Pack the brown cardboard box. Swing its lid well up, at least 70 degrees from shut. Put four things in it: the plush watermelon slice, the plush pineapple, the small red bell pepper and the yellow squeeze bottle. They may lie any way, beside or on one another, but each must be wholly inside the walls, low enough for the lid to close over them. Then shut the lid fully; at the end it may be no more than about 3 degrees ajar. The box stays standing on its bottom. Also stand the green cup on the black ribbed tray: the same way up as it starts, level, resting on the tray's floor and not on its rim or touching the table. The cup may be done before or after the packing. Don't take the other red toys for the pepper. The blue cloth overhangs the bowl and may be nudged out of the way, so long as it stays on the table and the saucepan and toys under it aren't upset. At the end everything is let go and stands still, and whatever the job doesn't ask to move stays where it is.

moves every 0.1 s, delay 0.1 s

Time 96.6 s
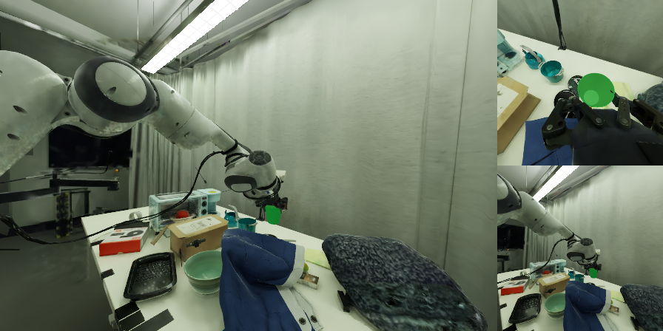C502 R525561445523569568595498470073e427474335

R399490454500476502490
R402491455500476502490
R405492456501476502490
R408495458501476501490
R410496459502477501490
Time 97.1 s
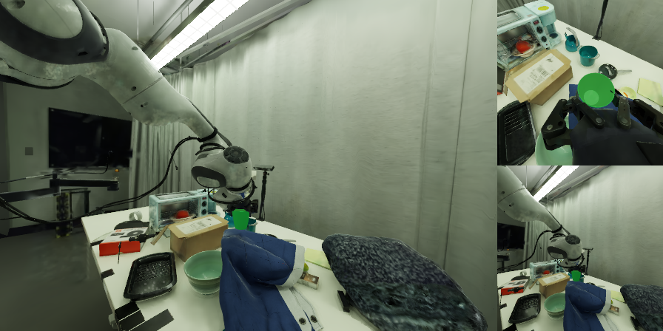C502 R489561429501571570600499500073e416458316

R413499461502478501490
R415501463502478501490
R420506465502479501490
R424509467503479501490
R430515470503481501490
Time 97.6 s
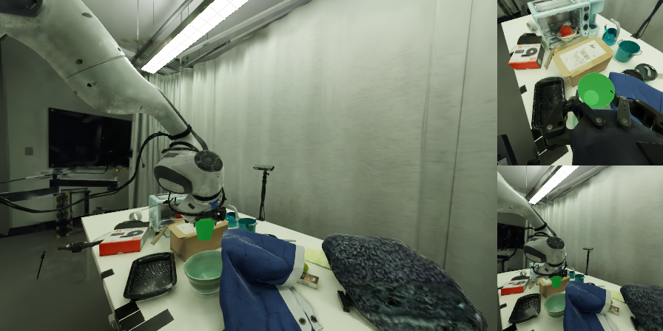C502 R455567413480572567596501528073e408451301

R436519473503482500490
R442525478503483500490
R447528481502484500490
R454529486502486501490
R460528490502487501490
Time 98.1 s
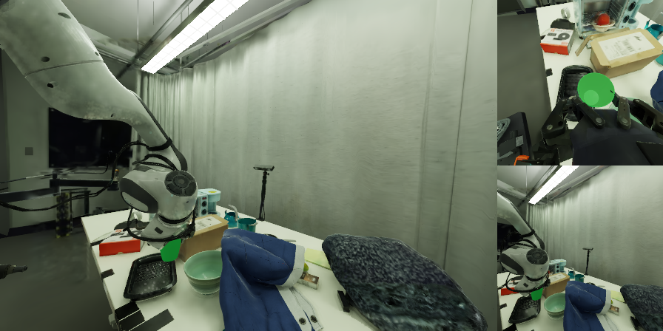C502 R429580400465572560587501550073e404450296

R473522497502490501490
R483517503502493501490
R494508510502496501490
R501501514502498501490
R505496516
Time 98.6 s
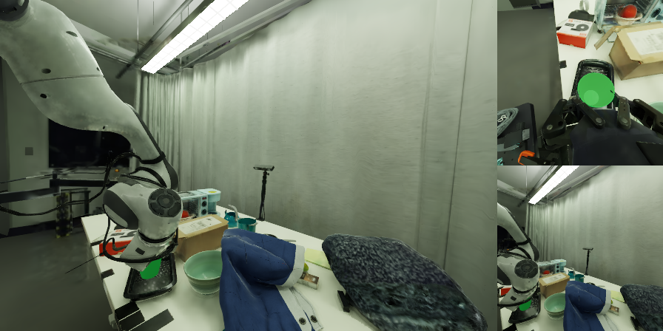C502 R418589393459572556581500559073e404450299

R506494517
R506494517
R506494517
R507494516
R507497513
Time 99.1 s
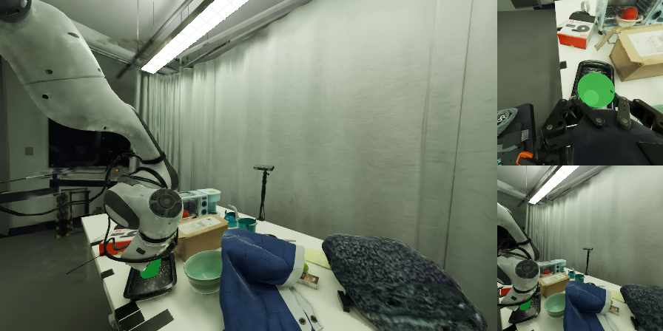C502 R417588394458571557580500560073e404450299

R506500508
R504502504
R502502500
hold
hold
